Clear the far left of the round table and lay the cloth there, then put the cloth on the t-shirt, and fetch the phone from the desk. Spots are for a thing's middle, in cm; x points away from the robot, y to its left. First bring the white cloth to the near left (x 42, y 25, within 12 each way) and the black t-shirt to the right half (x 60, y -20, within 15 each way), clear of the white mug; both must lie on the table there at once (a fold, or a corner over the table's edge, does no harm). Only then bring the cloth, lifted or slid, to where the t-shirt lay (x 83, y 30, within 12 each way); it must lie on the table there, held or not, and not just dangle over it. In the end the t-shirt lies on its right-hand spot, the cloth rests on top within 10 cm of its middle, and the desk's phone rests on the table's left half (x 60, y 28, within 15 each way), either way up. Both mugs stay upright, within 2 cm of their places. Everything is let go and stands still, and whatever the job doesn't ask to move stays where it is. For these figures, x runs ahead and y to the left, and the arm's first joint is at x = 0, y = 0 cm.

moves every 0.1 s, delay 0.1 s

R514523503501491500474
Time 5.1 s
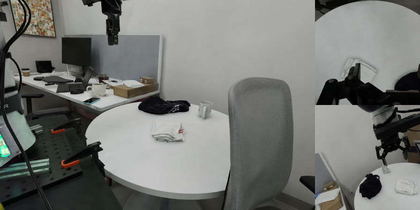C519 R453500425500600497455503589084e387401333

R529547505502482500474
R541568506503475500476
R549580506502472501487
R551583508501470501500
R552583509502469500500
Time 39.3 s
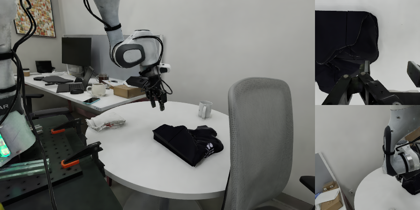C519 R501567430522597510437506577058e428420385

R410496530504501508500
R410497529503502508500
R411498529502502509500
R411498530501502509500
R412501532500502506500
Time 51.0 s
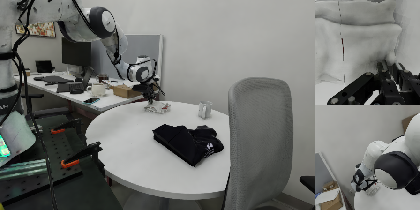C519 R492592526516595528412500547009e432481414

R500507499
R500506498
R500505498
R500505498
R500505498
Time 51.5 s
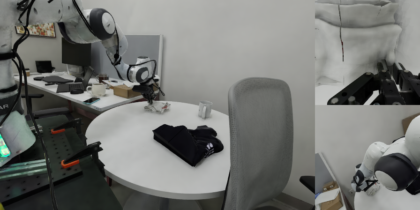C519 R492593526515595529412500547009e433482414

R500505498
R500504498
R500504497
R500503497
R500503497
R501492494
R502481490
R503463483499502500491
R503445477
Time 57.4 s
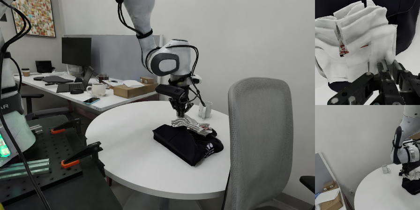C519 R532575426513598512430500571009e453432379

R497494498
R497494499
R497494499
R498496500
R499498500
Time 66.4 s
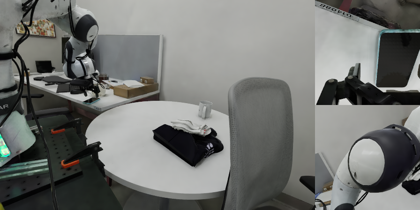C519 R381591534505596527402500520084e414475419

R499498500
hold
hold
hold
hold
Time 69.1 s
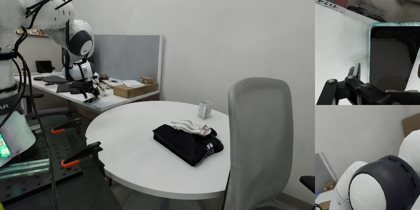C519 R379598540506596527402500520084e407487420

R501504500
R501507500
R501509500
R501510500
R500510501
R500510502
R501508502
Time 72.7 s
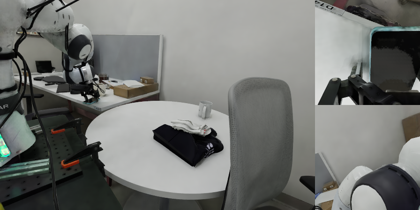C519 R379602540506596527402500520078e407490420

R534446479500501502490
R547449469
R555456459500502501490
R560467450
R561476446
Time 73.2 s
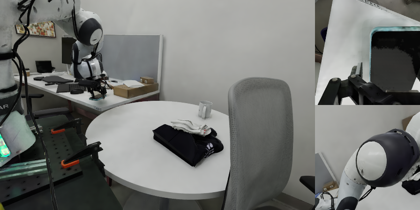C519 R396592535505596526403499522078e421476418

R560480444
R558481446500501500490
R557479448
R556478450
R555477452502499500490
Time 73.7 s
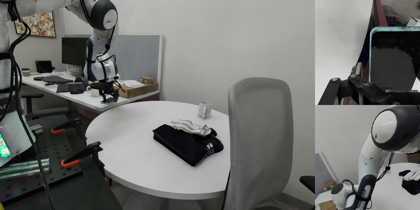C519 R423593518505597524403498526078e438464410

R555477453
R555478454502498499490
R555478455502498499490
R553480456502498499490
R552482458503498499490
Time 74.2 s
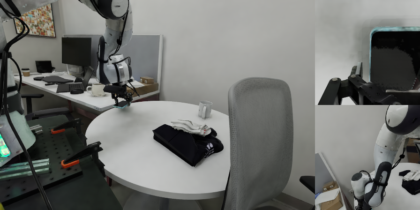C519 R448593502505597524404498529078e450458400

R542490465503497498490
R532497471502497498490
R517502481502496498490
R506504490502496498490
R499503498503496499490
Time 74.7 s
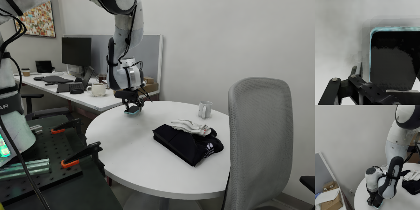C519 R467597489508597524405500530078e458457393

R495503503503497500490
R495502506503497500490
R495500509503497500490
R496499511504497499490
R496502510503497499490
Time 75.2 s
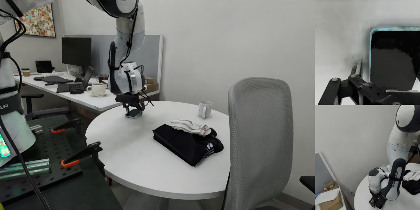C519 R468601486507597524404500529078e459459393

R495501509503498499490
R494501508502498499490
R494501508
R494501507
R494501507
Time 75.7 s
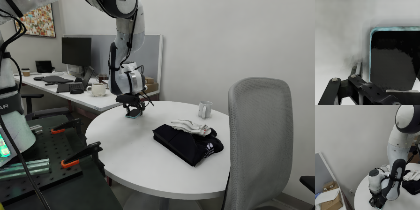C519 R469601487508597525404500528078e458459393

R494501507
R494501506
R494501506
R496500504502500500514
R499500501502500500506
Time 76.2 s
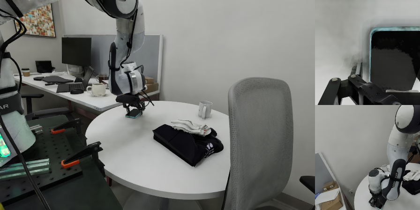C519 R469601487508597525404501527078e458459393

R499497500502500500506
R498492500
R496487500
R496482499
R495474497
R494466495
R493453490
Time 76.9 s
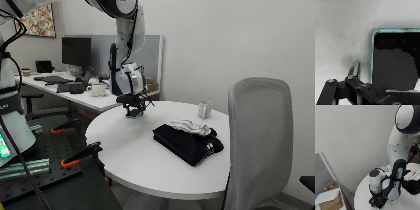C519 R470601486508596525404501527084e458458393

R491442486
R490436482
R489435478
R488443477
R488451476497498500500
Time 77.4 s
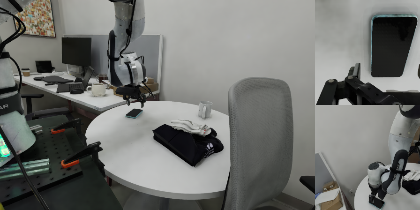C519 R470586486508595529404500528084e458449387

R488461478496498500500
R489467480497498500500
R490475483497498499500
R491481485497498499500
R492484487497498499500
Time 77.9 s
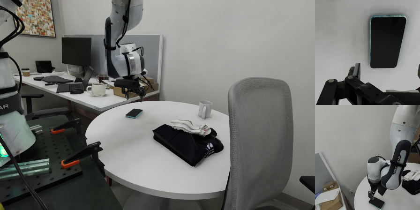C519 R469577483508596528404499528084e457440382

R492486489497498500500
R493486490
R494486491
R495487492
R497490493
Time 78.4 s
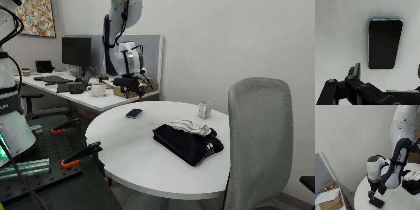C519 R467575481507596527404499527084e457438381

R498494496
R499498498
hold
R501502502
R501502503
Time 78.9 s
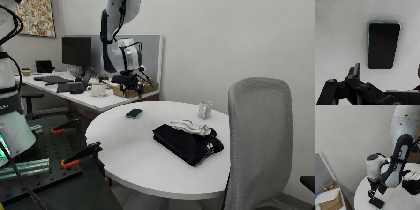C519 R466573479508596526404501527084e455435379

R501502503
R501502503
R501502503
R501502503
R501502503
R501502503
R501502503
R500502503
R500502502
R500502502
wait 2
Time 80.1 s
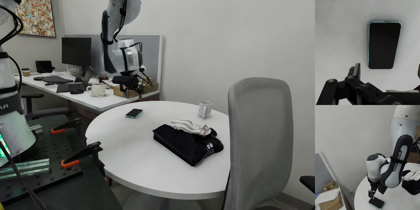C519 R467573480507596526404500527084e456436379

hold
hold
hold
hold
hold
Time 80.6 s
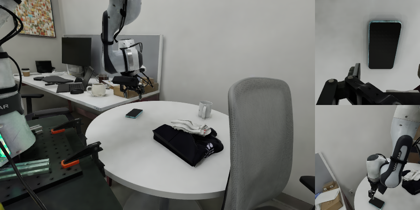C519 R467573480507596526404500527084e456436380

hold
hold
hold
hold
hold
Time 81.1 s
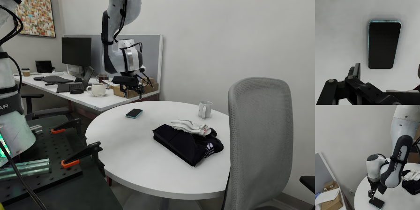C519 R467573480507596526404500527084e456436380

hold
hold
hold
hold
hold
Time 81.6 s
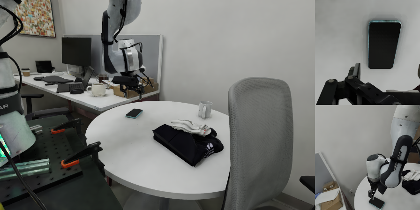C519 R467573480507596526404500527084e456436380

done
